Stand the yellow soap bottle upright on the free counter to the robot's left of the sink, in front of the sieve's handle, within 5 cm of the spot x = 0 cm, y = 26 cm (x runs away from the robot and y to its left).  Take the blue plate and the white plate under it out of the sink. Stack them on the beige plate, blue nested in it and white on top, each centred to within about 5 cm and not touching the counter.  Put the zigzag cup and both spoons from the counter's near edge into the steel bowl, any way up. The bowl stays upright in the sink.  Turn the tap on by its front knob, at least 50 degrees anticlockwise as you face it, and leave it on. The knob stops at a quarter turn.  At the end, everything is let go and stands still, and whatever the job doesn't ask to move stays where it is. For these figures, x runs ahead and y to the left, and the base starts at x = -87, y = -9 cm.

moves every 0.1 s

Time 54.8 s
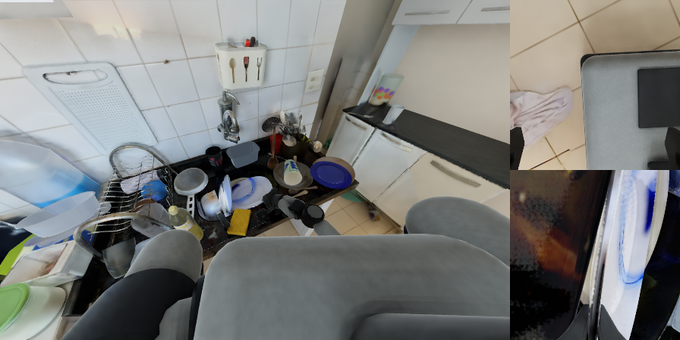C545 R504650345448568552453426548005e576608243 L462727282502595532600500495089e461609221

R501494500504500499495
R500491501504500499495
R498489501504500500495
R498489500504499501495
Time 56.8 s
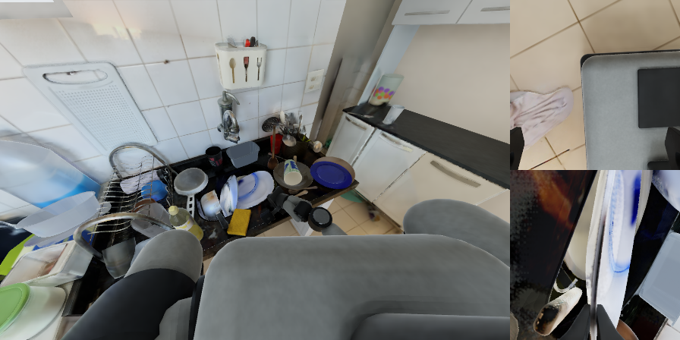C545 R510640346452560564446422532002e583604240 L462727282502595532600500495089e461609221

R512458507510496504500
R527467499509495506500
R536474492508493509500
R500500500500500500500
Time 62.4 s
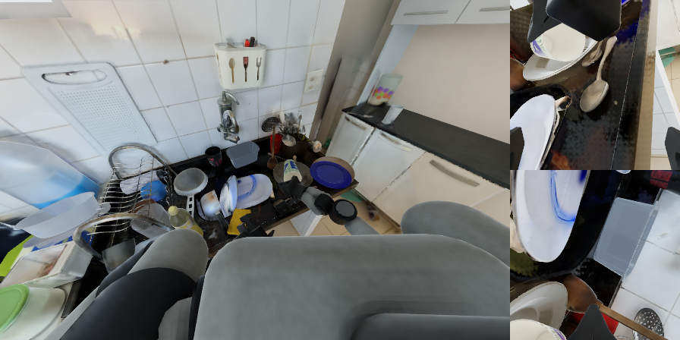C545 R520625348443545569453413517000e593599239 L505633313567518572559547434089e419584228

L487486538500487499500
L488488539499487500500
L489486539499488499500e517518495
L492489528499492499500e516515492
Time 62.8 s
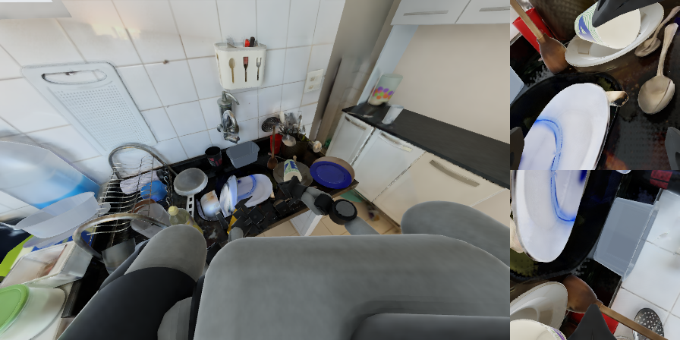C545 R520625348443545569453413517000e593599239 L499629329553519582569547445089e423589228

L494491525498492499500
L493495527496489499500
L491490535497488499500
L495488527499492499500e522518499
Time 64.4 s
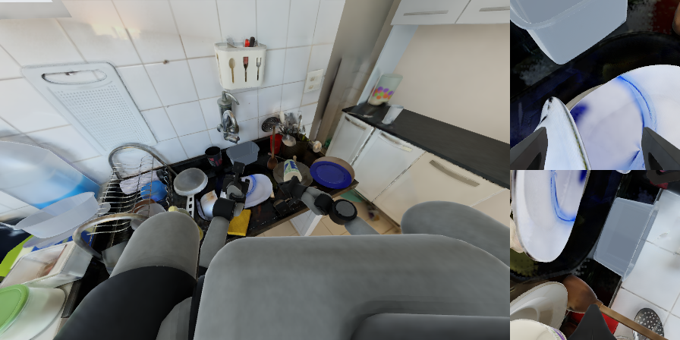C545 R521625348443545569453413517000e593599239 L476628362507546588597516483059e456610238

L487501503494493491500
L494501501497496494500
L494500501497497496500
L493501501496497495500
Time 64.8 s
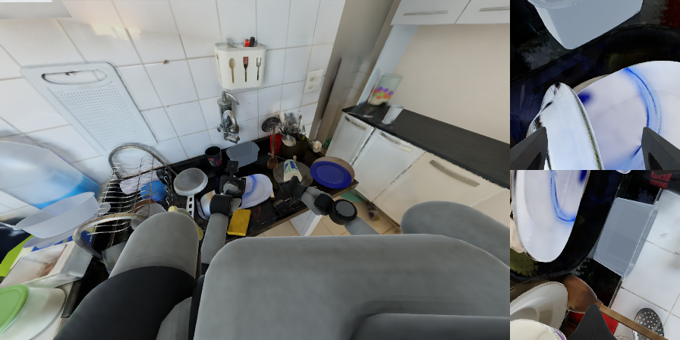C545 R521625348443545569453413517000e593599239 L473630362506552585599508489059e461611239

L492499502497496495500
L493499502497497496500
L493498503497497496500
L493498503498497496500
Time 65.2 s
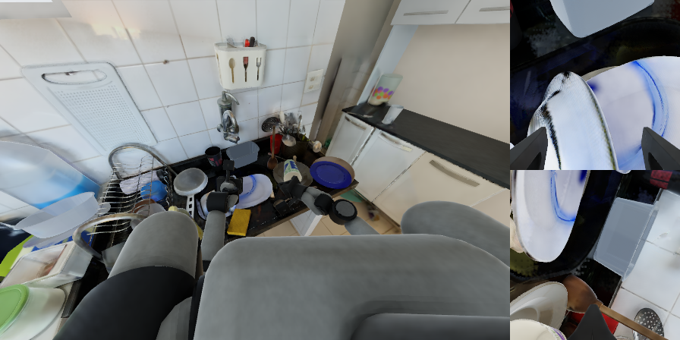C545 R521625348443545569453413517000e593599239 L469631362504556583600502493059e463612240

L496498503499497496500
L497498502
L499497502
L499497502
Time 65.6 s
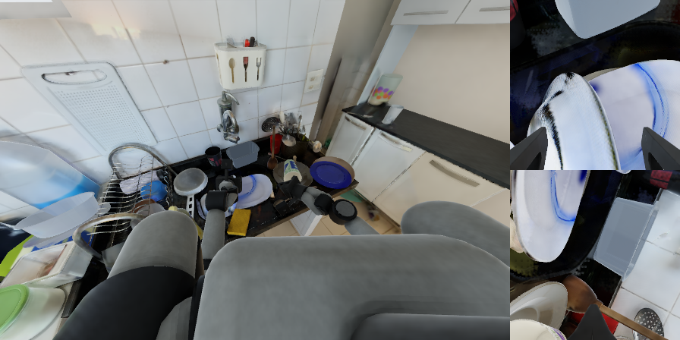C545 R521625348443545569453413517000e593599239 L469630363504556583600500495059e465612241

L500498501
L500498501
L499498501
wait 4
L500503501499500500507
L499505502499499500507
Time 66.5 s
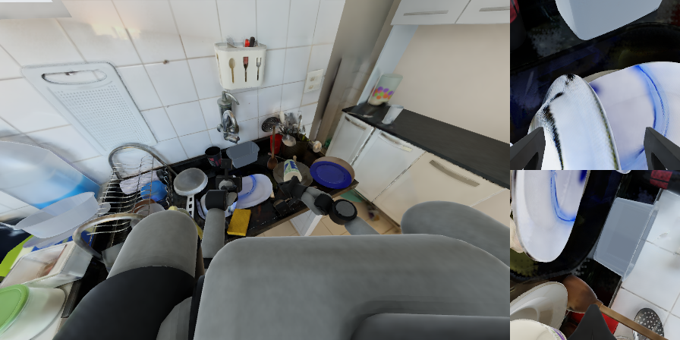C545 R521625348443545569453413517000e593599239 L468630363504556583600499495064e465612242

L499507502498498500500
L499505501
L499504502499498501500
L498506502499497501500
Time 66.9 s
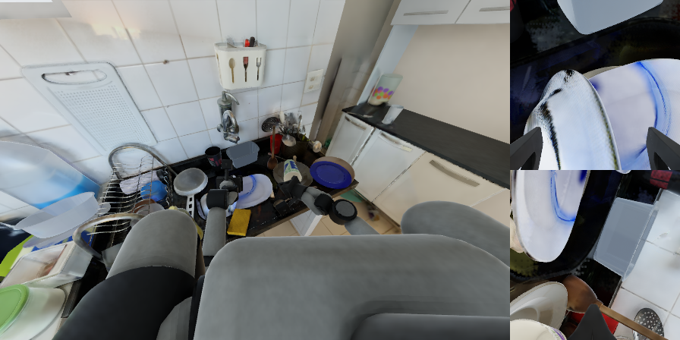C545 R521625348443545569453413517000e593599239 L468633364503558581600498497065e466612243

L497507502499497501500
L498507502499497501500
L498505503499497501500
L499505504
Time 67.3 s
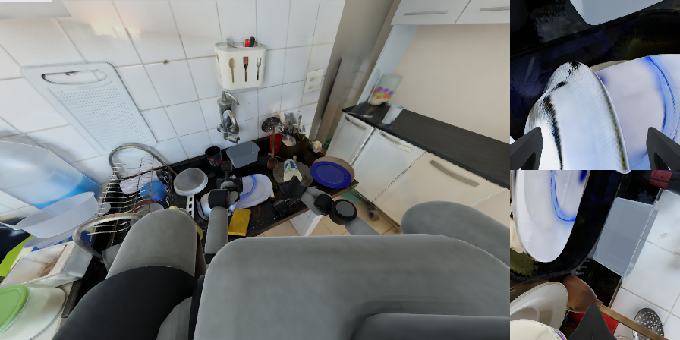C545 R521625348443545569453413517000e593599239 L467636365501560580600498501065e468612244

L499503503
L499504502499498501500e511500502
L498505502499497501500e514500503
L501507502499497500500
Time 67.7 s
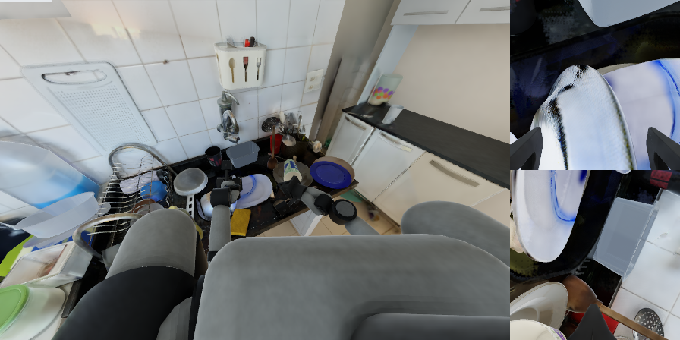C545 R521625348443545569453413517000e593599239 L466637366497560580600499505065e471612246

L501509501
L501508501499498500500
L500507502499498500500
L499504501
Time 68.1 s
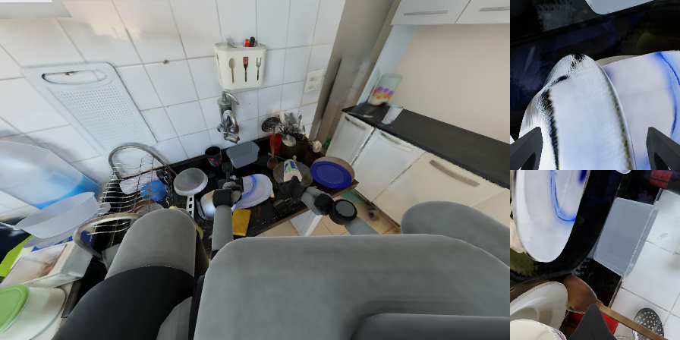C545 R521625348443545569453413517000e593599239 L467641366497562578600497506065e473612247

L497502502499498502500
L495503502499497502500e511499504
L494505502499497501500e512499504
L498505501
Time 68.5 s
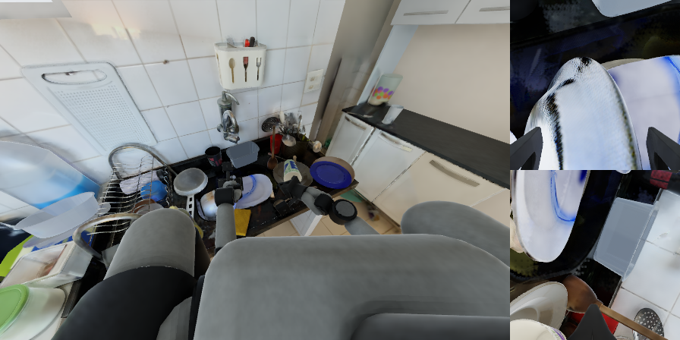C545 R521625348443545569453413517000e593599239 L466642368494562578600498509065e476612248

L494504498
L492501497
L492499497
L494499498500499501500
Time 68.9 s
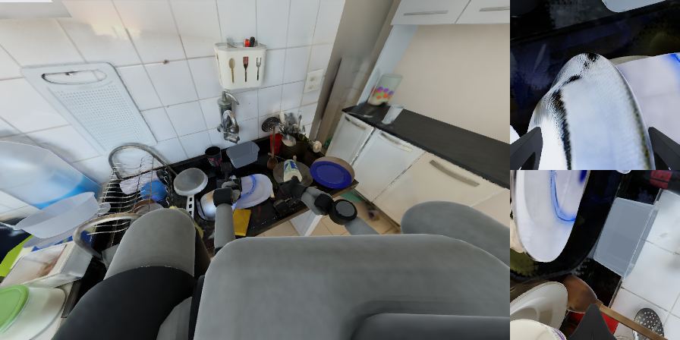C545 R521625348443545569453413517000e593599239 L464642367494563578600498510066e476612248

L492498498
L490497497
L489497496
L490499496
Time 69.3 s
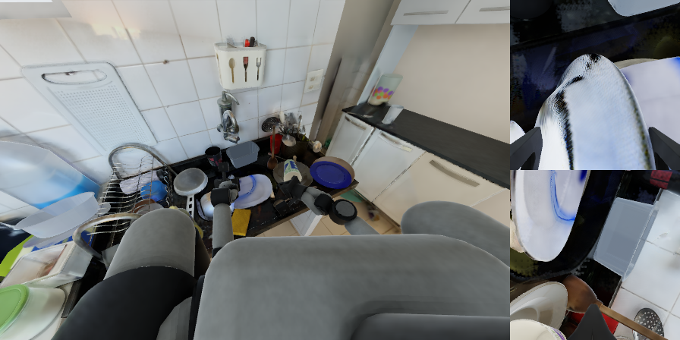C545 R521625348443545569453413517000e593599239 L462641367493563578599498510066e475612248

L491499496
L490499495
L490498496
L492499496
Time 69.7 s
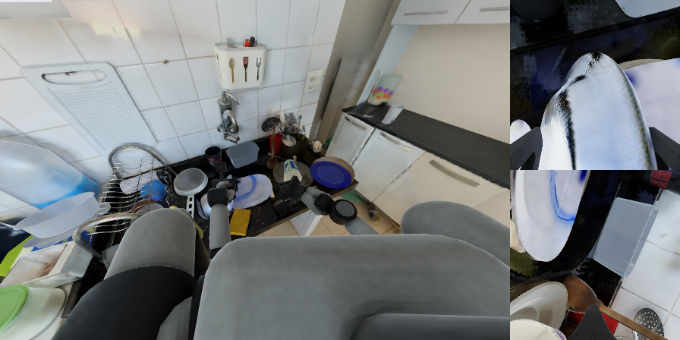C545 R521625348443545569453413517000e593599239 L459640366493563578599498510066e474613248

L492498496
L491498497
L491497497
L494499497
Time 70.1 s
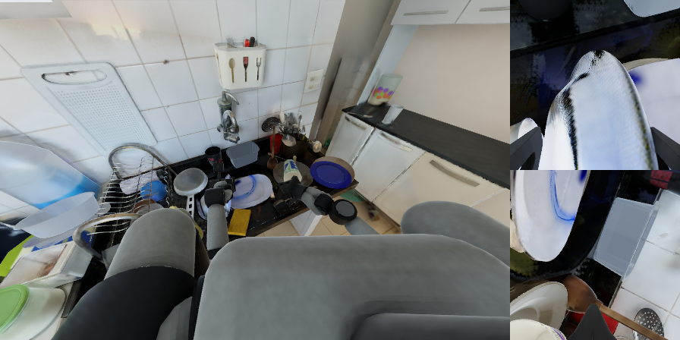C545 R521625348443545569453413517000e593599239 L457640366493563577599498511066e473613247

L493498497
L492498497
L490497497
L494498497
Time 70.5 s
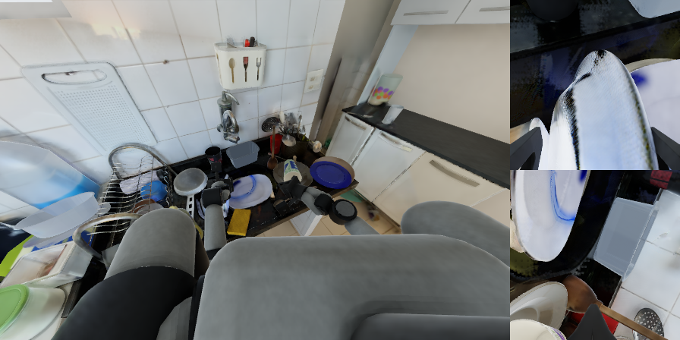C545 R521625348443545569453413517000e593599239 L454639365493563577599498510066e472613247

L493498497
L492497497
L490496497
L493497498
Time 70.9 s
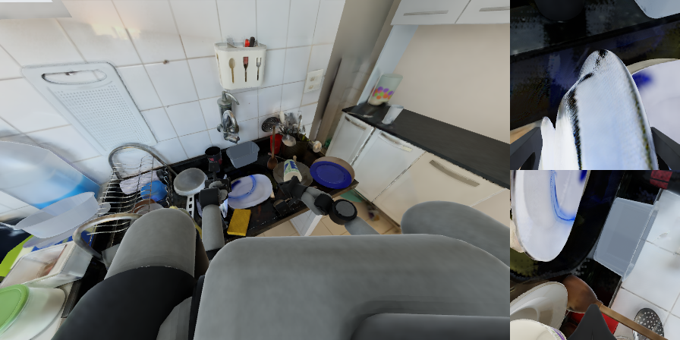C545 R521625348443545569453413517000e593599239 L452639365493563577599498511066e471613247

L496498499
L498499499
L498499499
L498499499
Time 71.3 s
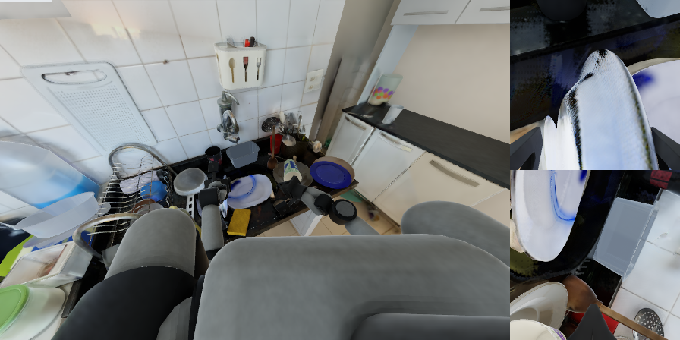C545 R521625348443545569453413517000e593599239 L452639364493563577599499510066e471613247

L498499499
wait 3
R497504498497501500540
R494508496495502500540
R489516493492502500531
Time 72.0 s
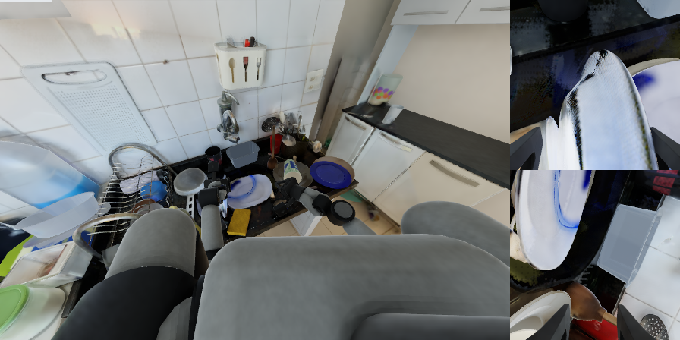C545 R518626346443547567453414521034e592600238 L452638364493563577599499510066e471613247

R488521492490503501510
R490522492490504501500
R492519493491504500500
R493515494493503500500e497500502
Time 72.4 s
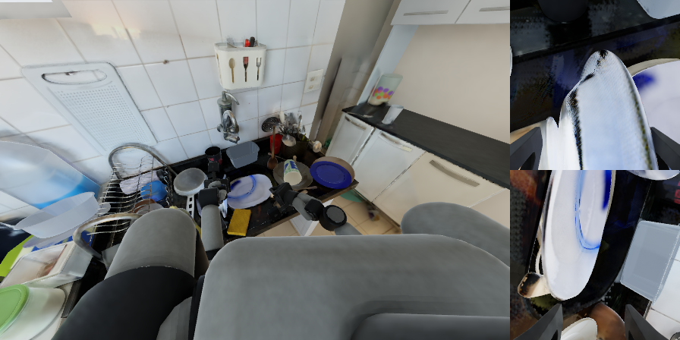C545 R513633343444554563456416533039e588602237 L452638364493563577599499510066e471613247

R497509498496502500500e502498504
R498509498496501499500
R499508500496501499500
R497508498496501500500
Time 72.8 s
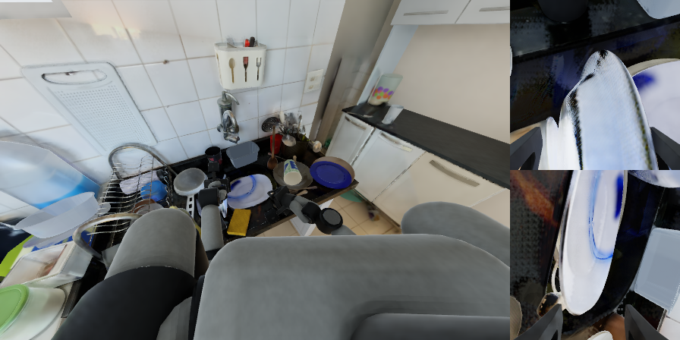C545 R512637341445557561456418537039e588602237 L452638364493563577599499510066e471613247

R498507499497501500500
R497506499497501500500
R497508498496502500500
R497507499496502500500
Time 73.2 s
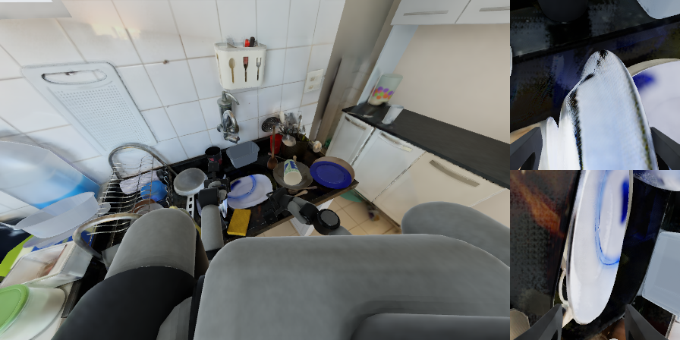C545 R510639340445559560457419541039e586603237 L452638364493563577599499510066e471613247

R499504500e502498504
R501503500e504497504
R502501501
R502501502
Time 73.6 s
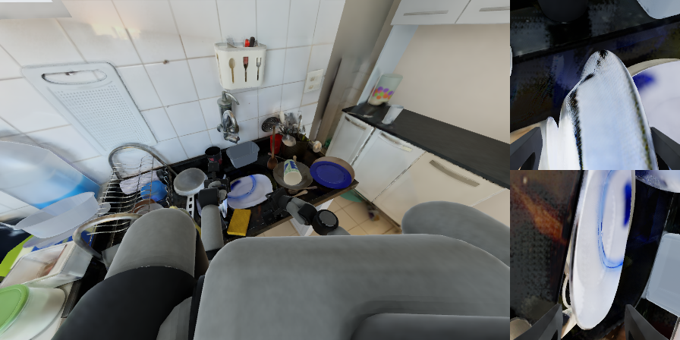C545 R509640340446560559458420543039e586603238 L452638364493563577599499510066e471613247

R502501502
R502501502
hold
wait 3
R498502502
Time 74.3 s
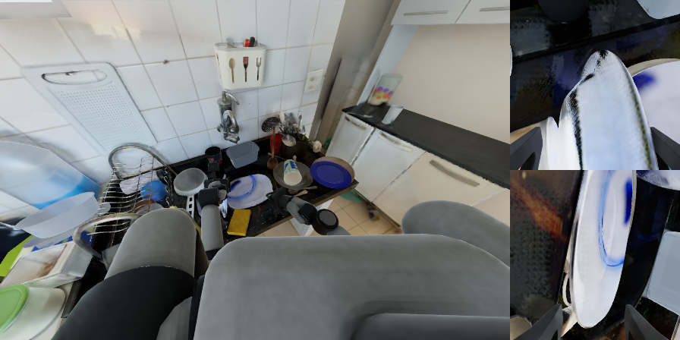C545 R510641341446560559458420543039e586603238 L452638364493563577599499510066e471613247

R497505504500500499500
R497505503
R496502505
R495504506501501499500
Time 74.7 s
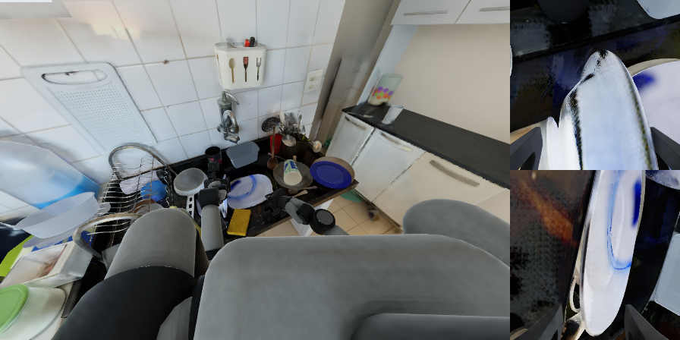C545 R509644342447562558456422544039e585603240 L452638364493563577599499510066e471613247

R494505506
R494504505
R496502505
R494501506501501500500
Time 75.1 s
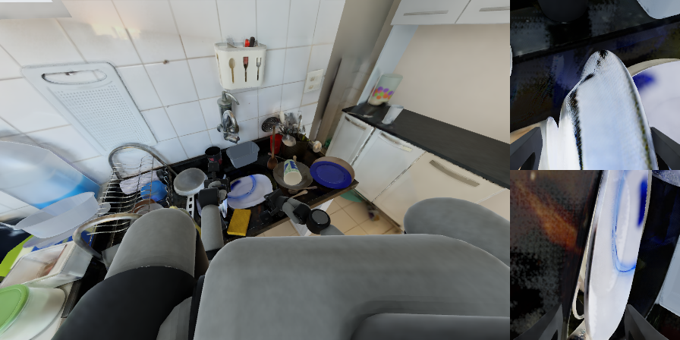C545 R508647343448562559456422544039e583604241 L452638364493563577599499510066e471613247

R492501507
R494499507e497500508
R495497507e498499509
R494497508
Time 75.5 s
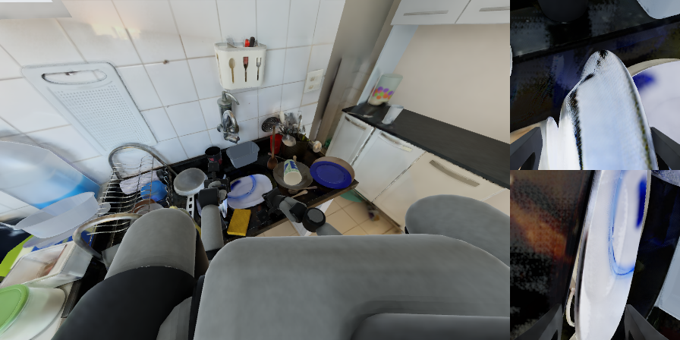C545 R505648345449563559456422545039e581605244 L452638364493563577599499510066e471613247

R493499508500500499500
R492498508499500499500
R493498509499500499496
R494499508498500498500
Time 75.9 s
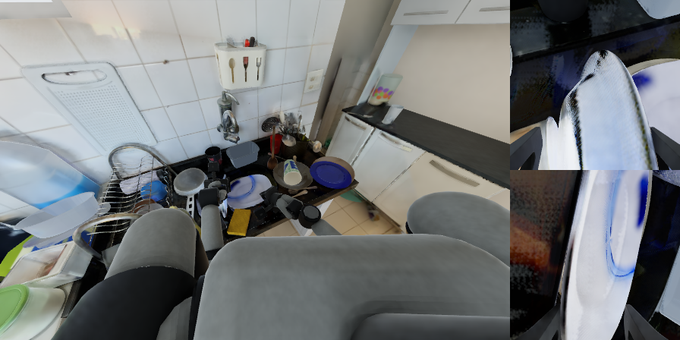C545 R503649348450565558455424546037e579606247 L452638364493563577599499510066e471613247

R492499508498500498493
R491497509498500498495
R492496510499500498492
R492494510500500499495
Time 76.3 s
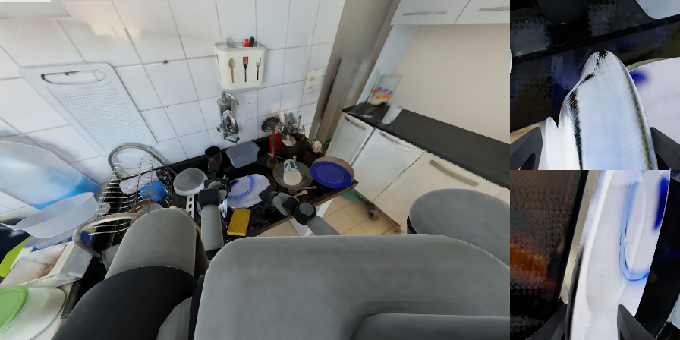C545 R501651350453570554451428550028e576606250 L452638364493563577599499510066e471613247

R494493508
R493492509500501500495
R492492510500501499495
R491491510
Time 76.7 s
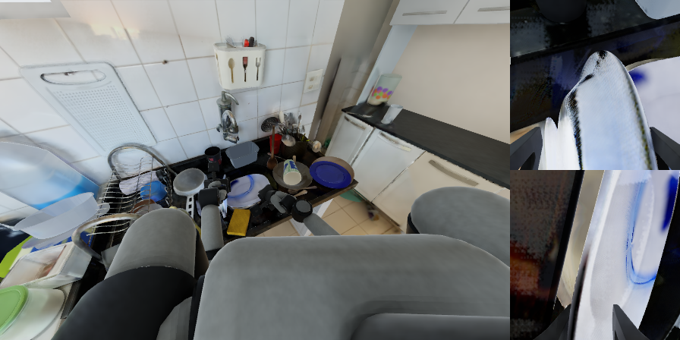C545 R500652351455572553450431552023e575607252 L452638364493563577599499510066e471613247

R494491507
R496492505
R497492504
R497492505
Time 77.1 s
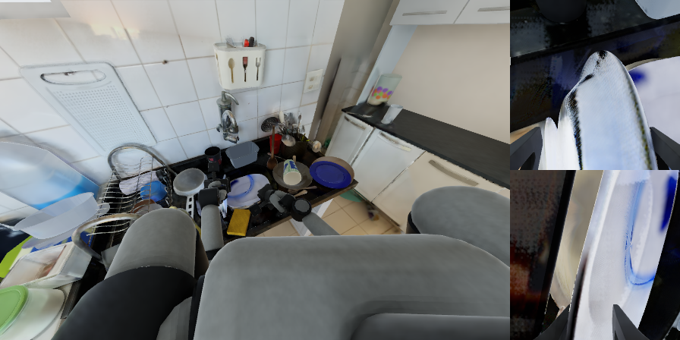C545 R500652352455572553450431552023e574607253 L452638364493563577599499510066e471613247

R497492505
R497491505
R497492504
R498494502
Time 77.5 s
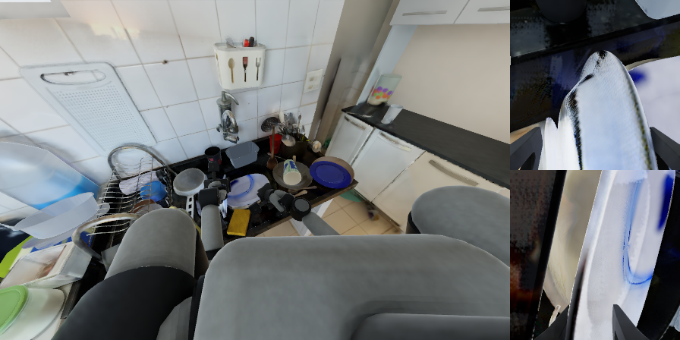C545 R499651352455572553450431552023e574607253 L452638364493563577599499510066e471613247

R498494502
R498495502
R498496501
R499497501
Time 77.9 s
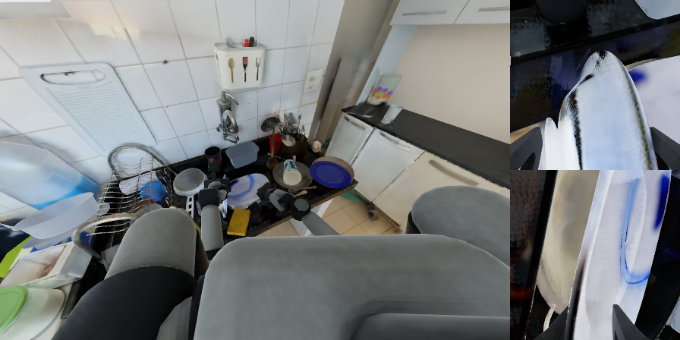C545 R499651353455571554450430551023e573607253 L452638364493563577599499510066e471613247

R499498500
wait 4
R500498500500500501493
R500498500502500502493
R501496501504500503495
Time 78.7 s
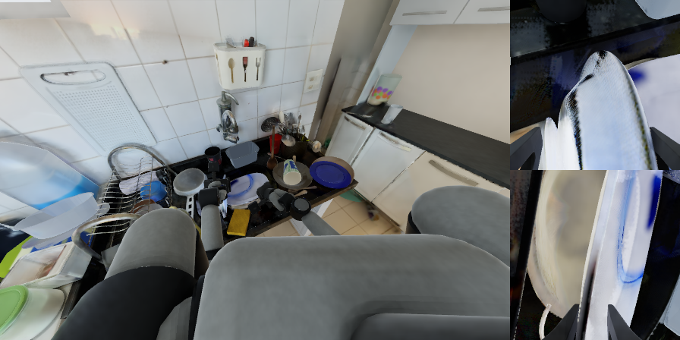C545 R498649353454569555452428550017e573607253 L452638364493563577599499510066e471613247

R502497499504500504500
R501499498503500503483
R503501499501500501483
R502500500500500500494
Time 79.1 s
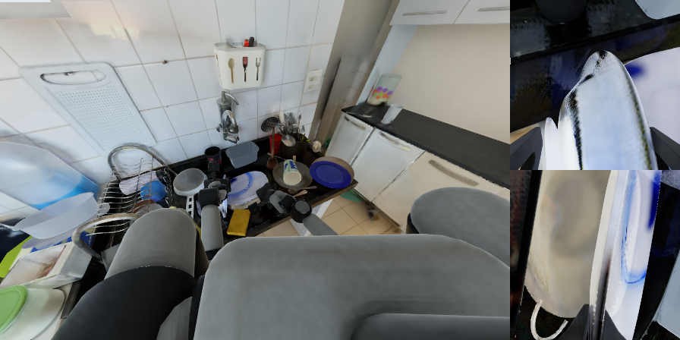C545 R498649353451566557454425547005e574607252 L452638364493563577599499510066e471613247

R503500501500500500495
R503500501500500500495
R503500502500500500495
R504498502501500499495
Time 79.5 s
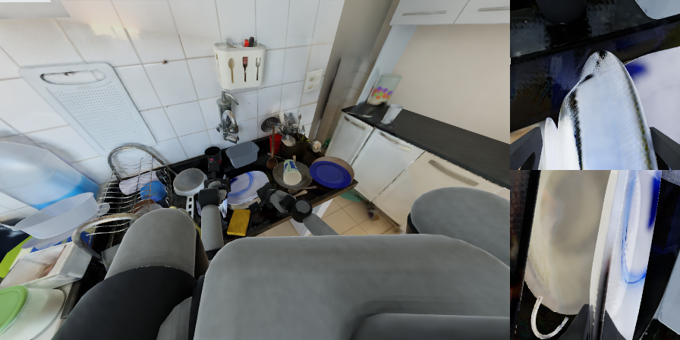C545 R499649353452566558454425547005e574607252 L452638364493563577599499510066e471613247

R505495502502500499495
R507489504504499498495
R508483507506498498495
R510480508508498498495
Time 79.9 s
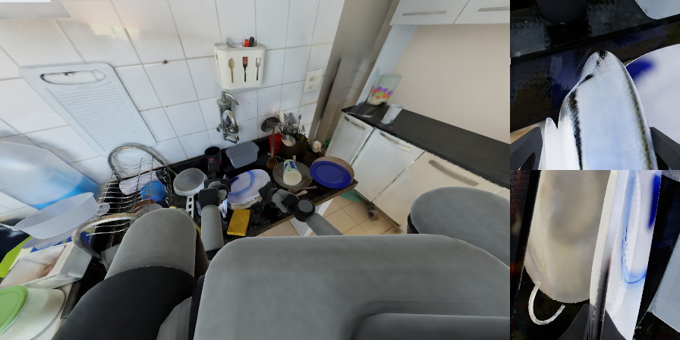C545 R501646354452565560452424544005e577606252 L452638364493563577599499510066e471613247

R511478508508498499495
R514474506510497499495
R517470505512497500495
R523470501512497502495
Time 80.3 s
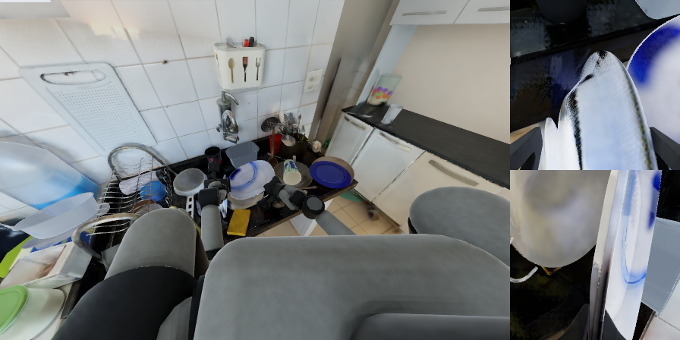C545 R508636356450556567450419531005e583603250 L452638364493563577599499510066e471613247

R527473496511498503495
R529482489509499504495
R529487485508499506495
R524492486505499505495e525484485
